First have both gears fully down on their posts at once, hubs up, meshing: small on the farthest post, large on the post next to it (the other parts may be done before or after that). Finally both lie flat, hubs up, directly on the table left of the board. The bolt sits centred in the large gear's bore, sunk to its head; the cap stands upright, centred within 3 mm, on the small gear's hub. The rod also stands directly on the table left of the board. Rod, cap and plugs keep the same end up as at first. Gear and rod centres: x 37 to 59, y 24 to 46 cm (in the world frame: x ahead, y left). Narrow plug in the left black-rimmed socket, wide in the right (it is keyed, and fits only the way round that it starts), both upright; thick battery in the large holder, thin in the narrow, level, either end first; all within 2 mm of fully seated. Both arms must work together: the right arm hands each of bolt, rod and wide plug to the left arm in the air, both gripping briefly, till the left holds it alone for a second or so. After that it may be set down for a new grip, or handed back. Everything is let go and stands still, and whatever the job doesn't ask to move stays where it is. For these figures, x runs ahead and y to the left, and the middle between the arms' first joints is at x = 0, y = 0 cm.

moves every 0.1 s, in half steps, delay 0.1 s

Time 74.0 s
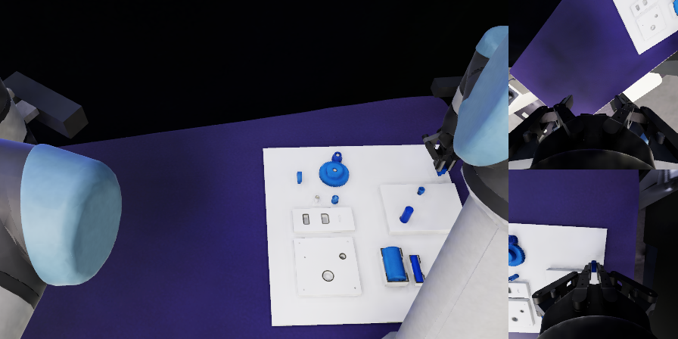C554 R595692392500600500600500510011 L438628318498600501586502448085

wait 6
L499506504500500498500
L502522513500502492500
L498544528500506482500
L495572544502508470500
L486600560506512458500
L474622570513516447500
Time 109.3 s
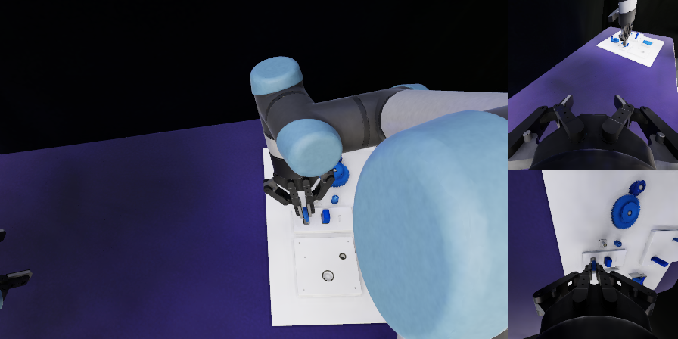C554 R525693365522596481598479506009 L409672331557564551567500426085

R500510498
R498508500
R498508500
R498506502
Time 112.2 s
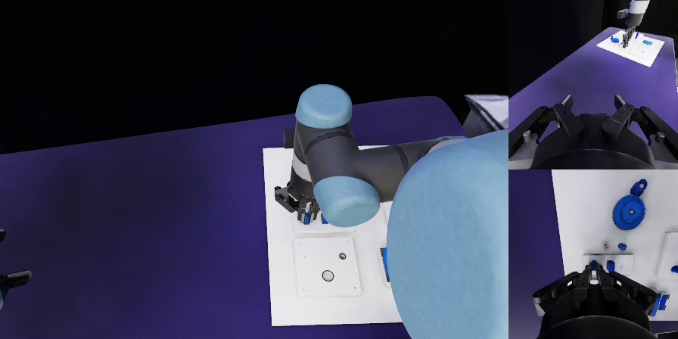C554 R526697365500600500600500504009 L409672331557564551567500426085

hold
hold
R502502500500500500514
R502502500500500500509
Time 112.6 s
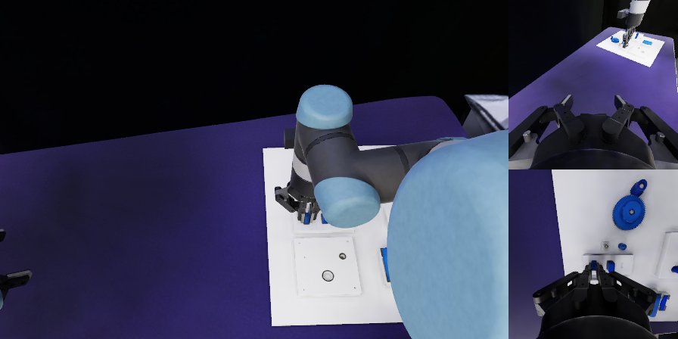C554 R526697365500600500600500504009 L409672331557564551567500426085

R502502500500500500509
R502502498498500500509
R500502498498500500506
hold
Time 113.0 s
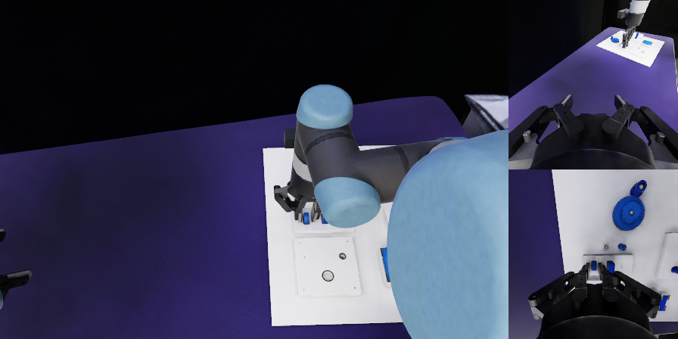C554 R526697365500600500600500504019 L409672331557564551567500426085

hold
hold
hold
hold
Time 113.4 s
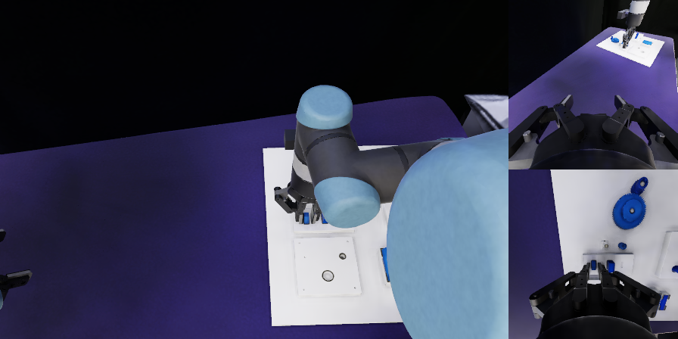C554 R526697364500600499600500504018 L409672331557564551567500426085

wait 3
R500482502
R500464500
R500462500500500500538
R500462500502500500538
R500472500502500500538
R500482500502500500538
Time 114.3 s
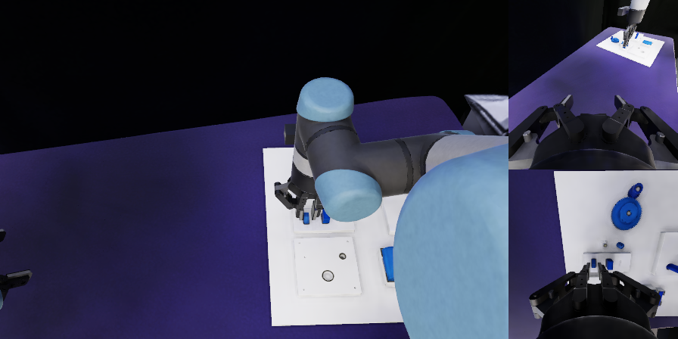C554 R526694365500600499600500504022 L409672331557564551567500426085

R500488502502500500529
R500492502500500500514
R500494502
R500496500
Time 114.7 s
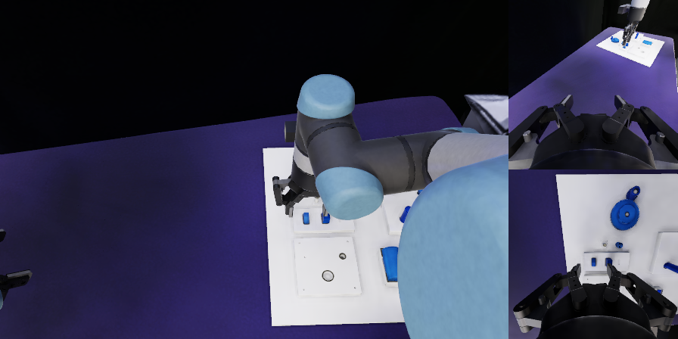C554 R526692365500600499600500504056 L409672331557564551567500426085

hold
hold
R517500536
R557500615
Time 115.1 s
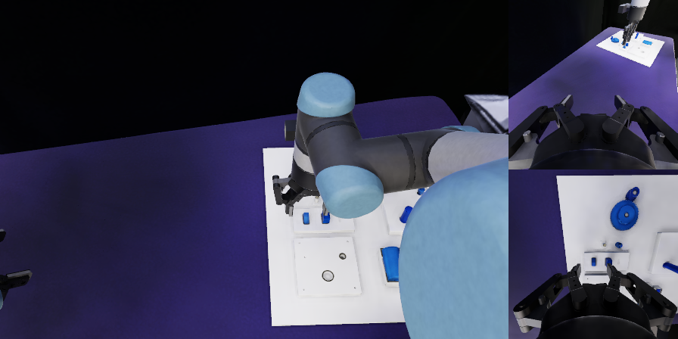C554 R526692365500600499600500504056 L409672331557564551567500426085

R603504688
R621508704
R602510661
R573510606
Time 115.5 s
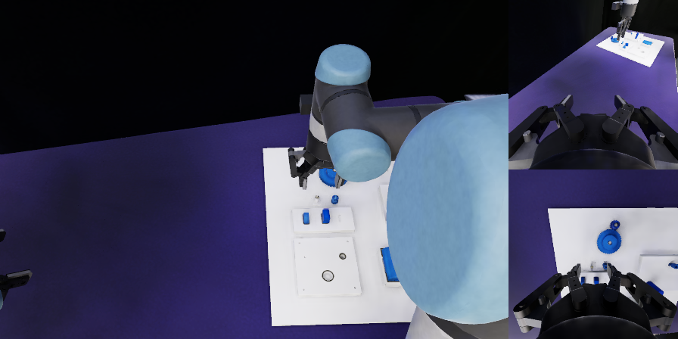C554 R535691382500600500600500504056 L409672331557564551567500426085

R544510556
R521508527
R510508510
R505508503
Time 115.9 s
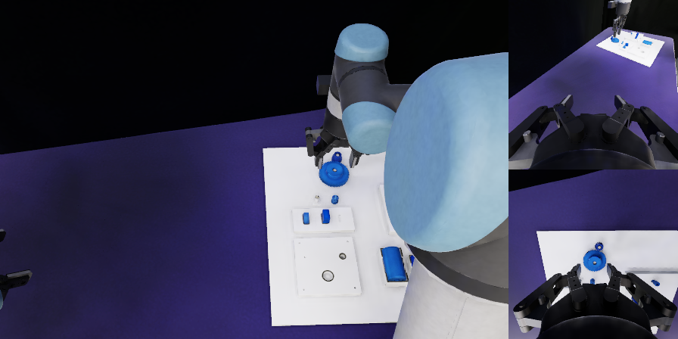C554 R541691392500600500600500504056 L409672331557564551567500426085

R504508501
R502506498
hold
hold
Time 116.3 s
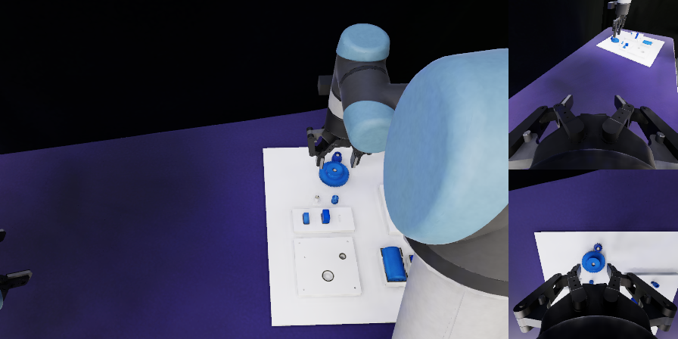C554 R542692393500600499600500504056 L409672331557564551567500426085

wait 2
R498506500502500500490
R496516499502500500490
R496522499502500500490
R496526499
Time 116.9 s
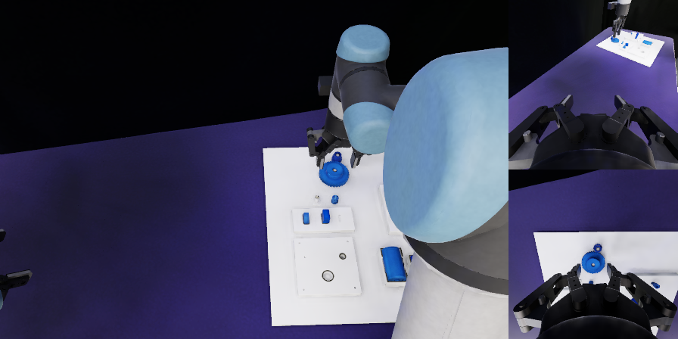C554 R542693393500600500600500504053 L409672331557564551567500426085

R496524497500500500495
R496520497
R496516497
R498512498
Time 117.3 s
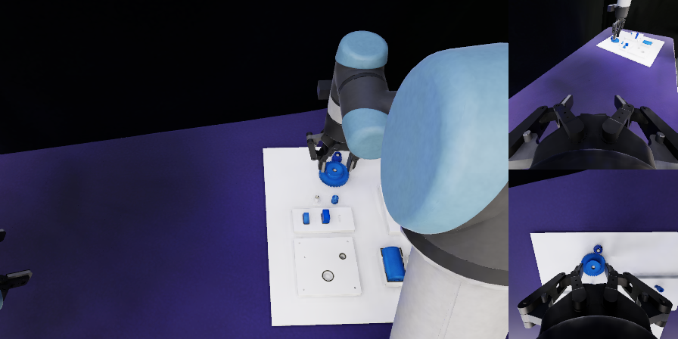C554 R542695393500600500600500504046 L409672331557564551567500426085

R498510498
R499508496
R499506496500500500490
R499506496500500500490
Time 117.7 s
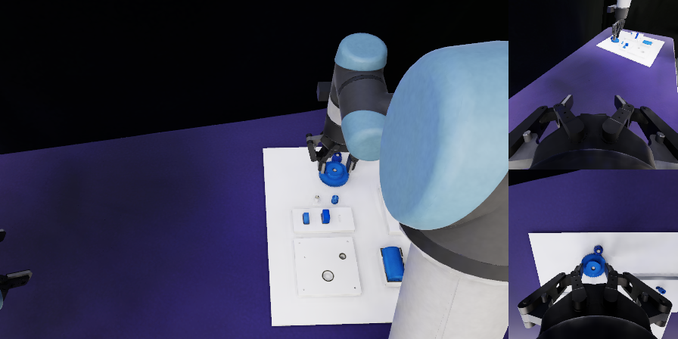C554 R542696393500600500600500504045 L409672331557564551567500426085

R499504496500500500485
R498502498498500500485
R498500498498500500486
R498500500498500500490
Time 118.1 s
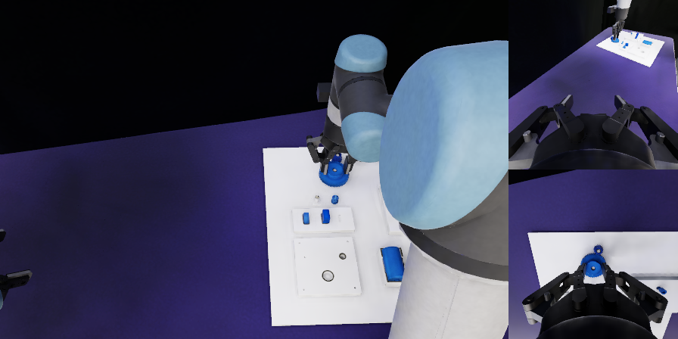C554 R542697393500600500600500504034 L409672331557564551567500426085

R498496502500500500493
R498496502500500500494
R498490502500500500494
R497486504500500500494
R499464504
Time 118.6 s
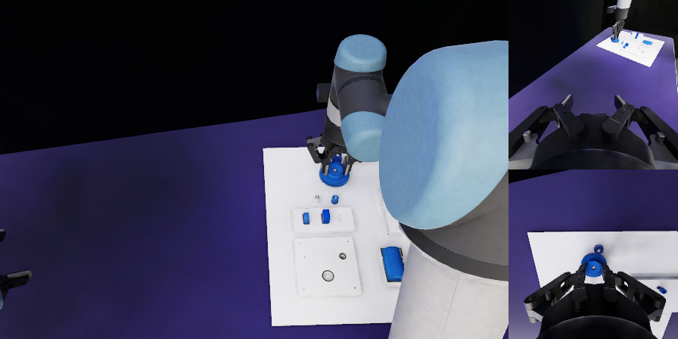C554 R542697393500600500600500504031 L409672331557564551567500426085

R499442504
R499446504
R499454504
R499468504
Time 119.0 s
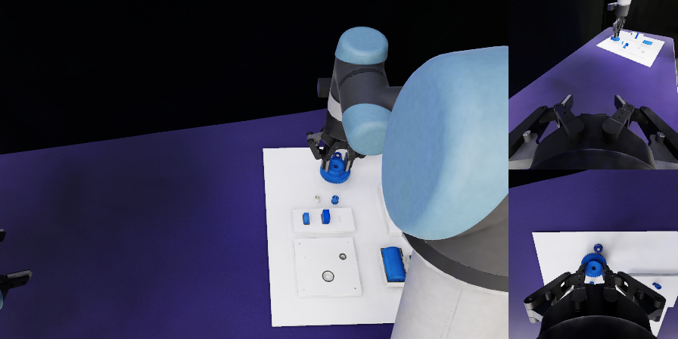C554 R542693393500600499600500504031 L409672331557564551567500426085

R499478506
R499484506
R499488506
R499490506
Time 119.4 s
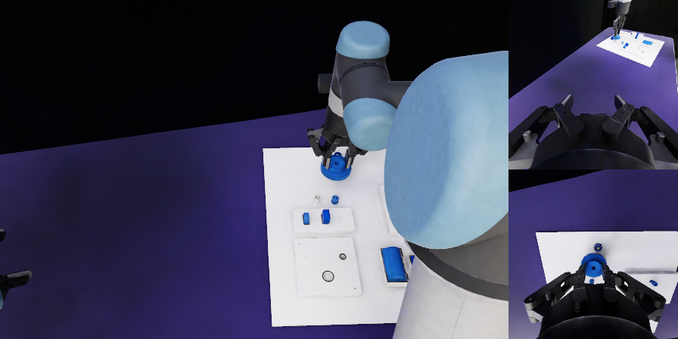C554 R542691393500600499600500504031 L409672331557564551567500426085

R499492504
R500496502
hold
hold
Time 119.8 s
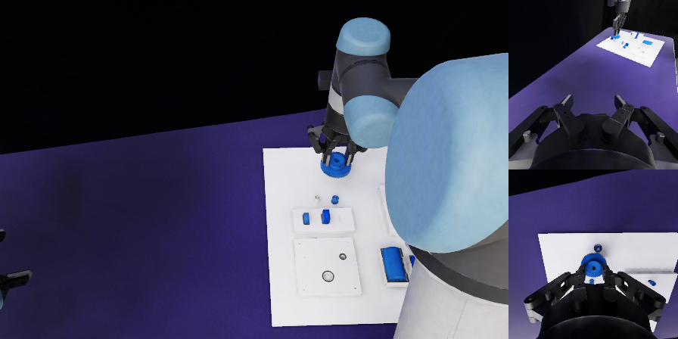C554 R542690393500600500600500504031 L409672331557564551567500426085

hold
R483502505
R439502518500492500490
R368500537500484500490
R281504546500474500490
R192508543498466500490
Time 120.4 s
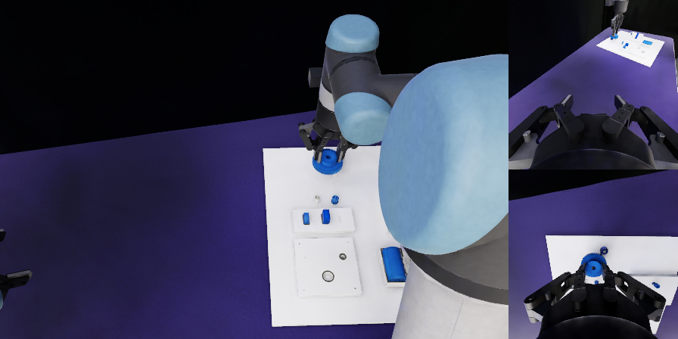C554 R535689395500600501600500507031 L409672331557564551567500426085

R235510529498472500490
R180516501498468500490
R259516491498476500490
R200524459498470500490
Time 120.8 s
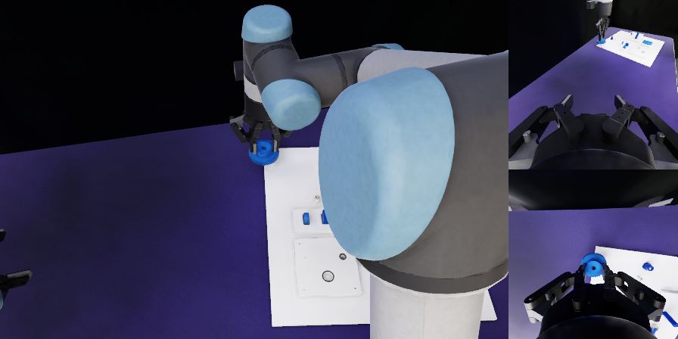C554 R501689400500600501598500520031 L409672331557564551567500426085

R271522460498478500490
R213528424498472500490
R281526434498478500490
R235532398498474500490
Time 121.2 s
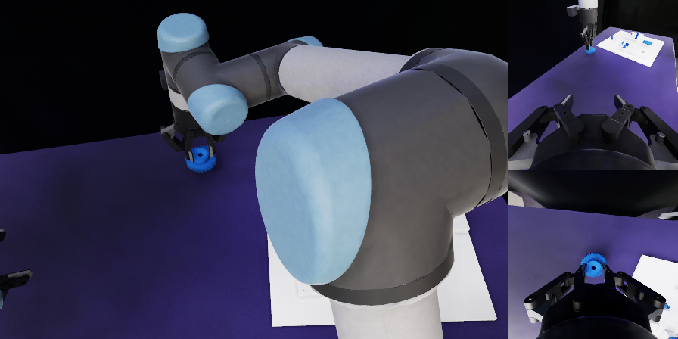C554 R469690396500600500595500530031 L409672331557564551567500426085

R301528415498480500490
R276532388498478500490
R282534375498478500490
R313532383498480500490
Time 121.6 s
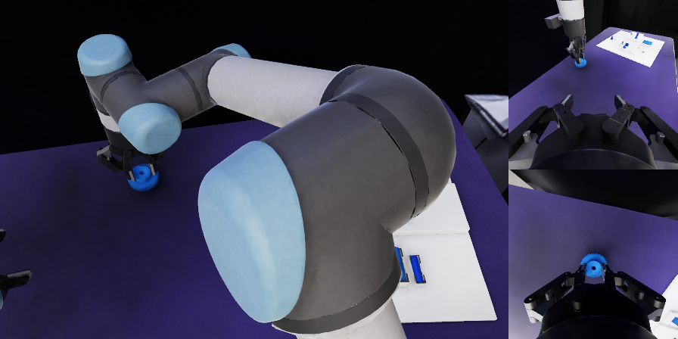C554 R441693385500600500592500539031 L409672331557564551567500426085

R365526410498486498490
R418520441498490498490
R458516467
R481514484
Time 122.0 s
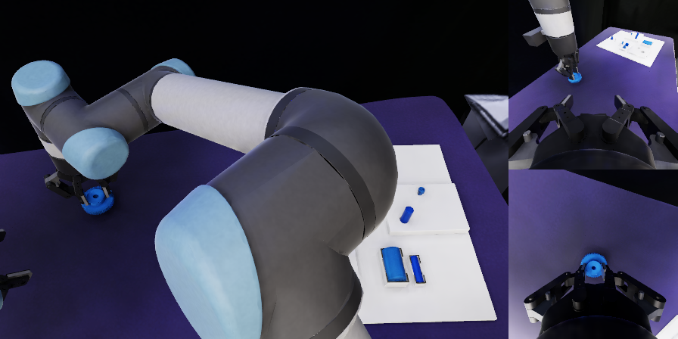C554 R423695374500600500589500545031 L409672331557564551567500426085

R493512493
R499512496
R500510498
R502508500
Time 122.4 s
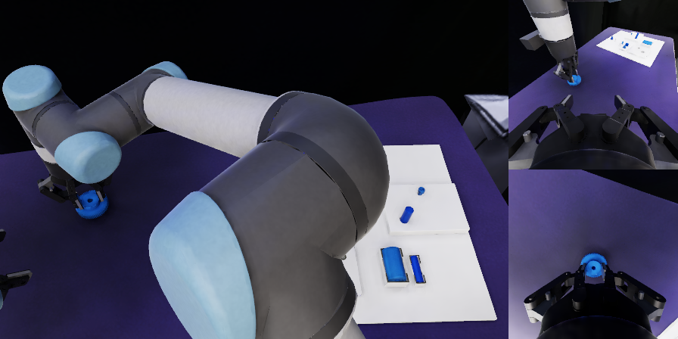C554 R421696372500600500589500546031 L409672331557564551567500426085

R502504500
hold
hold
hold
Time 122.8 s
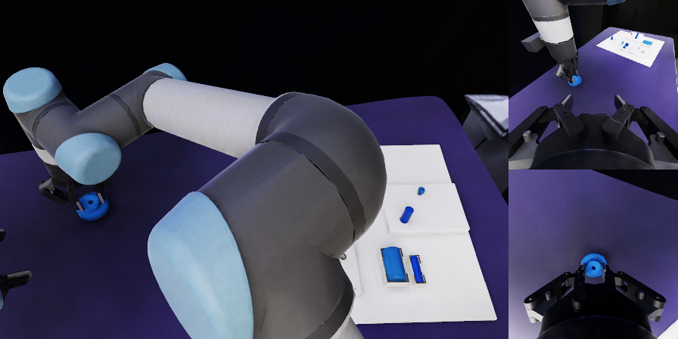C554 R421697372501600500589500546031 L409672331557564551567500426085

hold
R502504500
R502508500
R502508500
R502510500
R502512500
R502512500
R502512500
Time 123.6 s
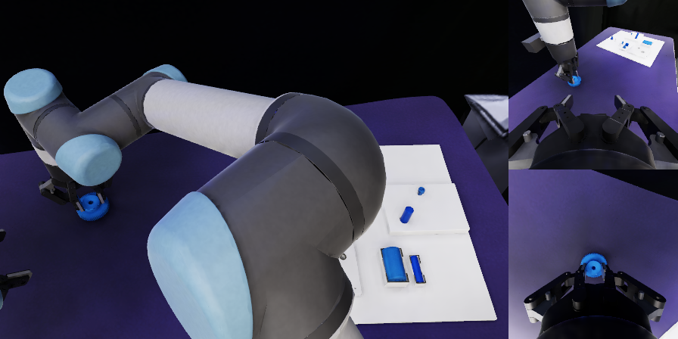C554 R421697372500600500589500546031 L409672331557564551567500426085

R502512500
R502510500
R502508500500502500514
R502506498500502500514
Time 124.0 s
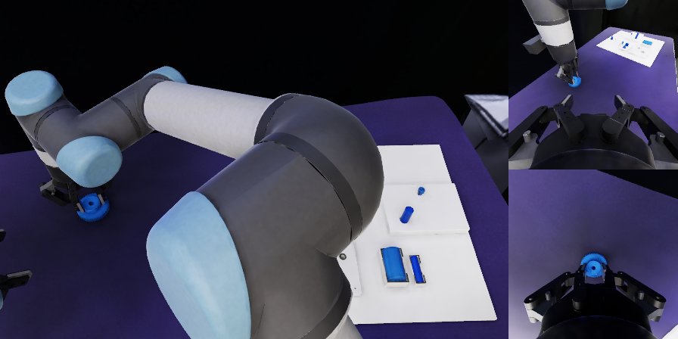C554 R421698372500600500589500546031 L409672331557564551567500426085

R502504498500500500514
R502504498500500500514
R502504498500500500513
hold
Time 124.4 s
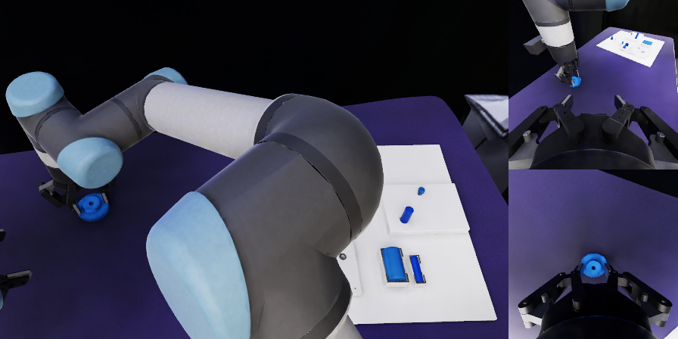C554 R421699372500600500589500546045 L409672331557564551567500426085

hold
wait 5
R500486500
R500474500
R500472500500500500492
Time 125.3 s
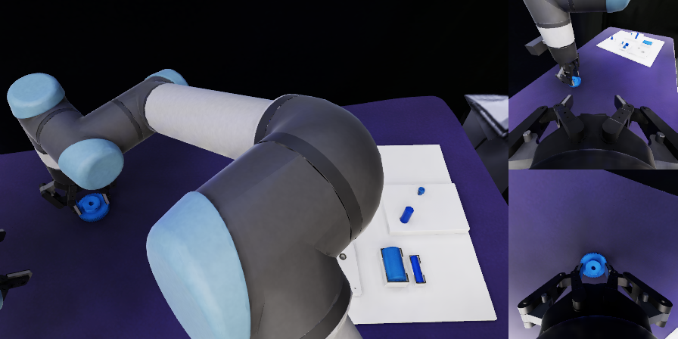C554 R421699372500600500589500546046 L409672331557564551567500426085

R500468502500500500492
R497472504502500500492
R497476504
R497480504
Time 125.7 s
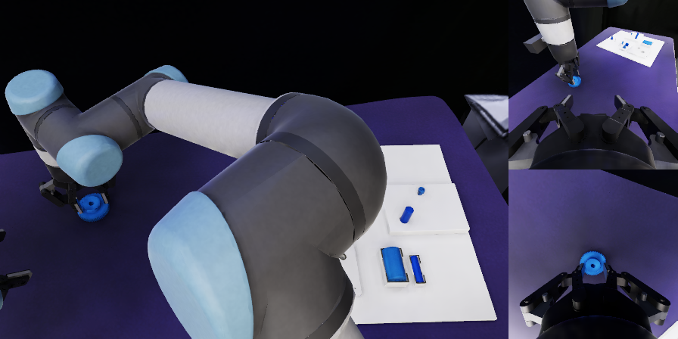C554 R422697372501600499589499546039 L409672331557564551567500426085

R495482503
R495484503
R496486501
R496486501
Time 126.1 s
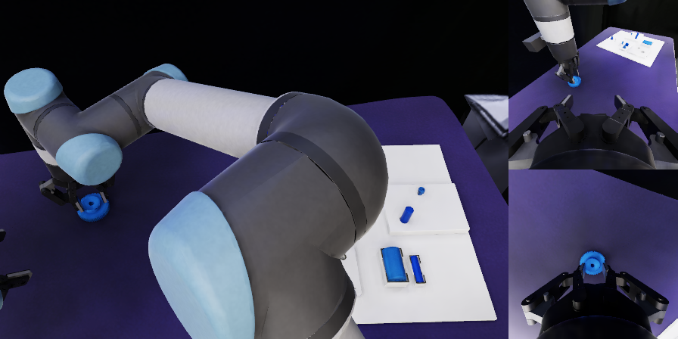C554 R422696372501600500589499546038 L409672331557564551567500426085

R496490501
R498494500
hold
hold
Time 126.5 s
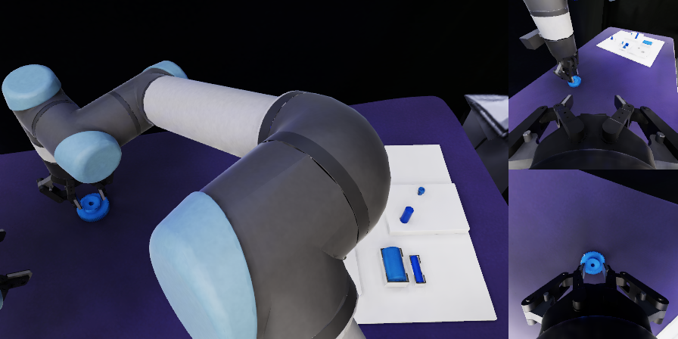C554 R421695372500600500589499546038 L409672331557564551567500426085

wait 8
R518502514498502500500
R569498553498508500500
R648492605498516500500
R742486654500524500500
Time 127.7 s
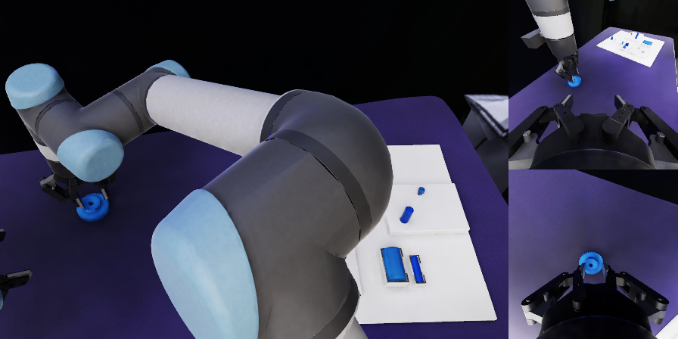C554 R424695374501600500589499545038 L409672331557564551567500426085

R716486635500522502500
R786484649500528502500
R719486607500522502500
R790486611500528500500
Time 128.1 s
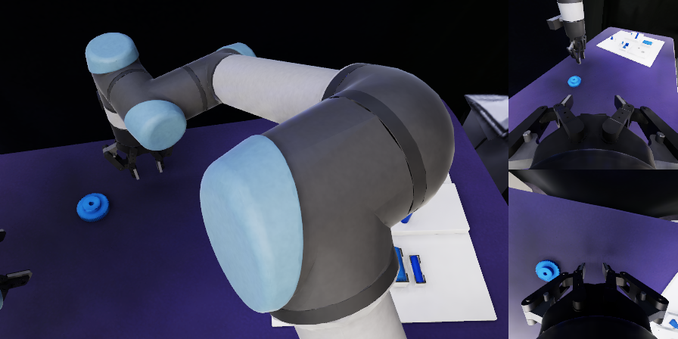C554 R451694391500600500593500536038 L409672331557564551567500426085

R727488578500522500500
R797488576500530500500
R731492550502524500500
R788492539502530500500
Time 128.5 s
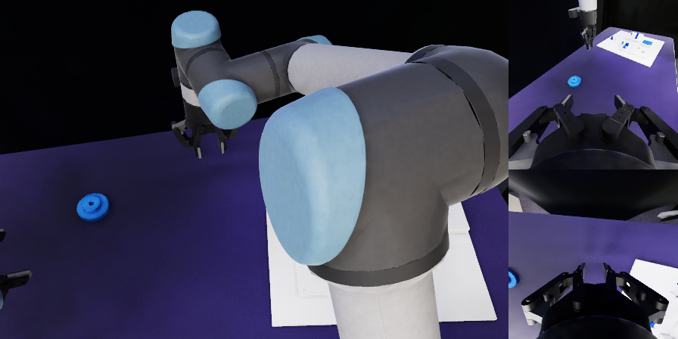C554 R482693402500600499597500526038 L409672331557564551567500426085

R722494524502522500500
R762496507500526500500
R773496489500528500500
R719498487500522500500
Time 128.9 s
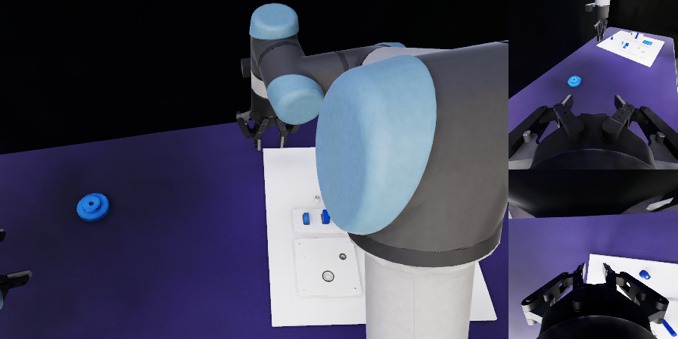C554 R512692406500600500599500516038 L409672331557564551567500426085

R705498476500522500500
R656500474500518500500
R608500481500512500500
R568498487500508500500
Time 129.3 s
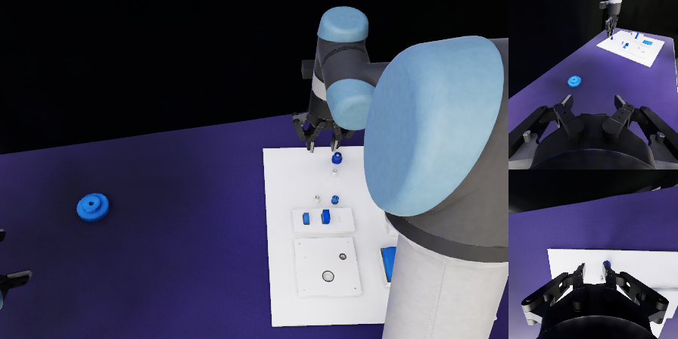C554 R537692403500600499600500507038 L409672331557564551567500426085

R538498493
R521498498
R512498500
R508498502
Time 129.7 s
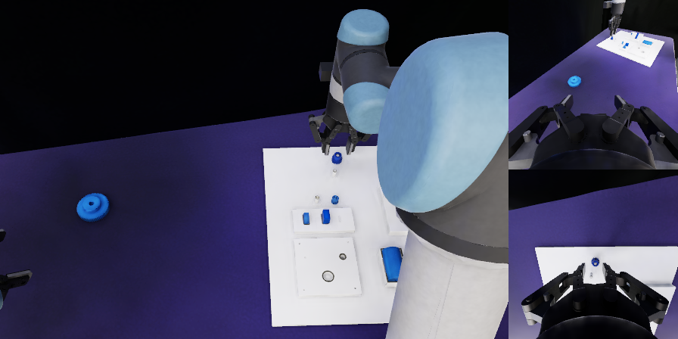C554 R543692402500600499600500504038 L409672331557564551567500426085

R504498501
hold
hold
hold
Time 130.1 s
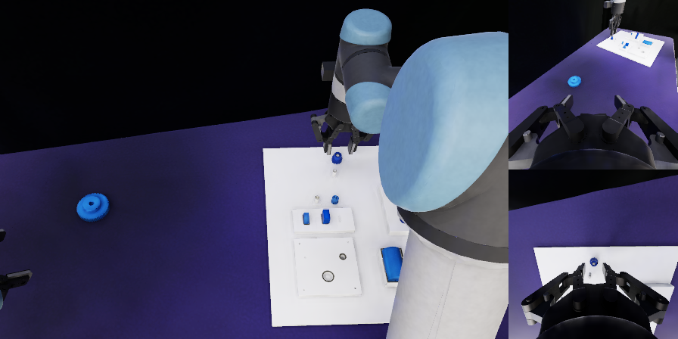C554 R544692402500600499600500504038 L409672331557564551567500426085

hold
R500508502500500500489
R501516504500500500489
R501522504500500500489
R502528502
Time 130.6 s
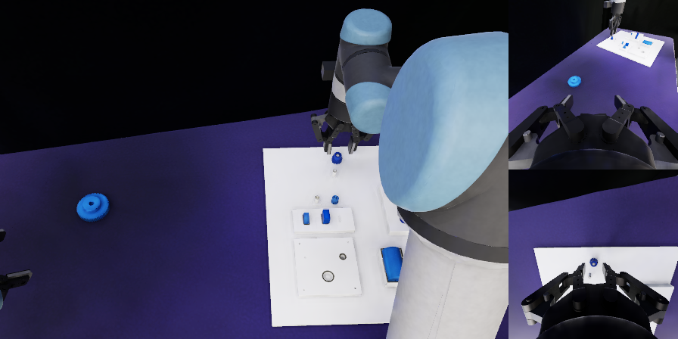C554 R544692402500600500600500504032 L409672331557564551567500426085

R502528500500500500495
R500526498
R500522498
R500518498
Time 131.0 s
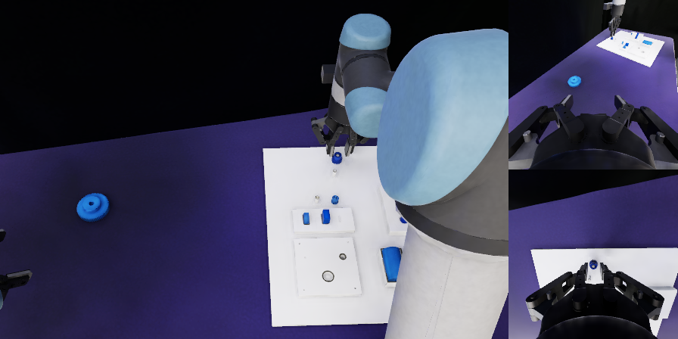C554 R544695403500600500600500504027 L409672331557564551567500426085

R500516498
R500514498
R500512498498500500490
R500510498498500500490
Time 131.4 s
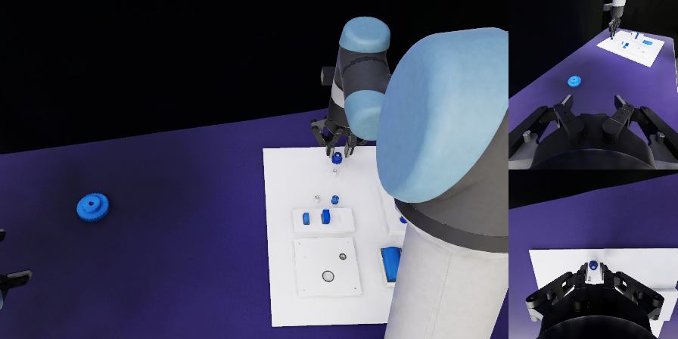C554 R544696403500600501600500504027 L409672331557564551567500426085

R500508498498500500485
R500506498498500500485
R500504500498500500486
R500500500500500500490
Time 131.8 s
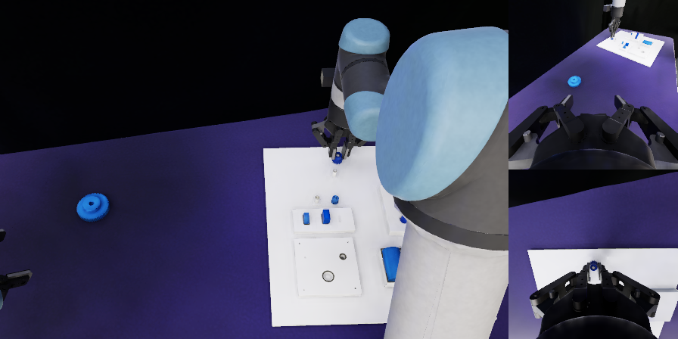C554 R544696403500600500600500504016 L409672331557564551567500426085

R500498502500500500493
R500496502500500500493
R500492502500500500493
R499486504
R499464504
R499442504
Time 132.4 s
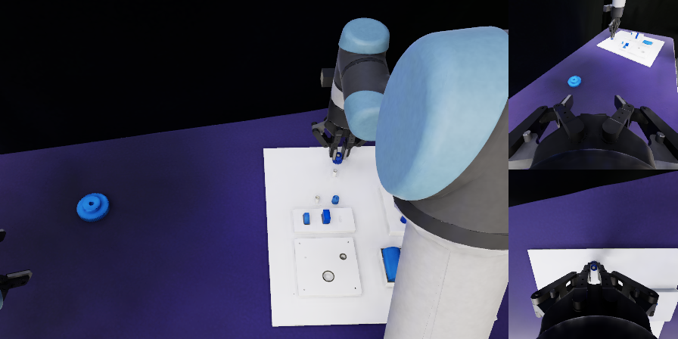C554 R544696402500600500600500504014 L409672331557564551567500426085

R499444504
R499452504
R499466504
R499476504
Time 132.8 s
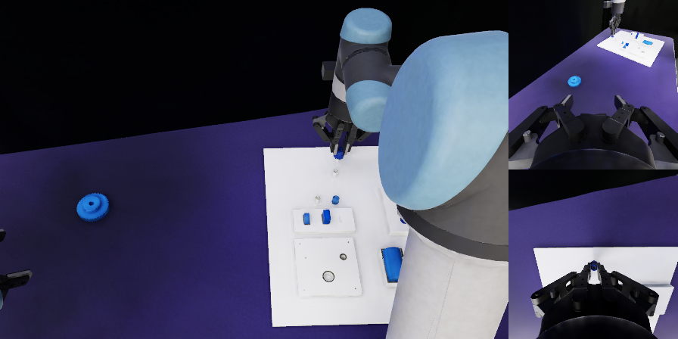C554 R544692402500600499600500504014 L409672331557564551567500426085

R499484506
R499490504
R499498504
hold
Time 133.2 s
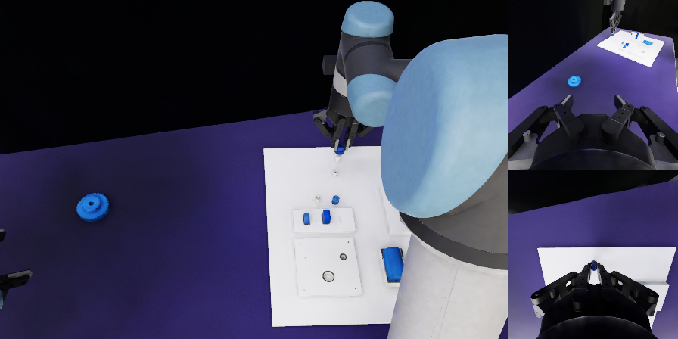C554 R544689403500600500600500504014 L409672331557564551567500426085

R500504500
R500506500
R500506500
R500506498
R500506498
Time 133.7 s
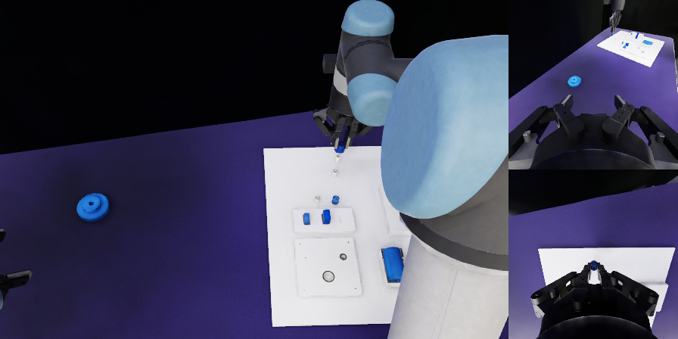C554 R544688403500600500600500504014 L409672331557564551567500426085

R500506498
R501506496
R501504496
R501502496
R500502498
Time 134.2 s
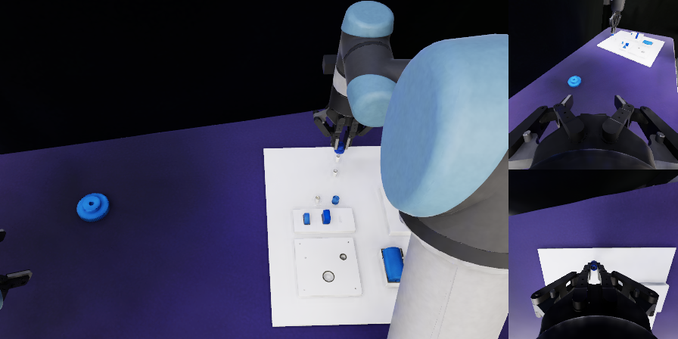C554 R544689403500600500600500504014 L409672331557564551567500426085

hold
R483500505500498500490
R437498520500494500490
R362496540500486500490
R271492552500478500490
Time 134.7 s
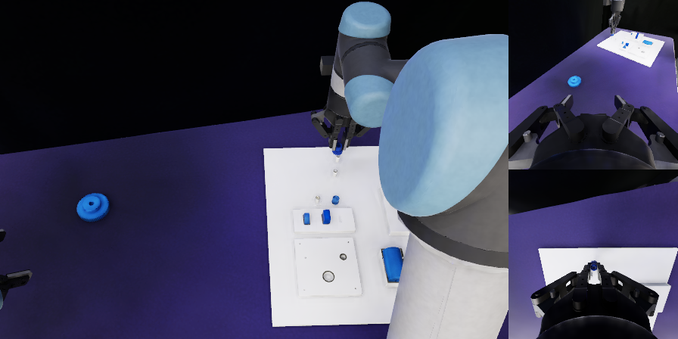C554 R542690404500600500600500505014 L409672331557564551567500426085

R295492547500480500490
R220494536500474500490
R282496522500480500490
R202500502502474500490
